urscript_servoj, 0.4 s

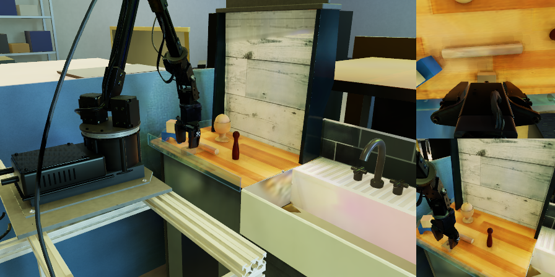R joints 33 29 25 2 35 32, 263 167 35, 2 0 -100, -2 -100 0, 53. Camera -203 -542 324, 57 76 -32, 80 -60 0
servoj([0.5709, 0.5032, 0.4314, 0.0296, 0.6106, 0.5631])
rq_move(14)

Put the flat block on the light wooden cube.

servoj([0.5644, 0.5786, 0.4160, 0.0445, 0.5543, 0.5581])
rq_move(194)
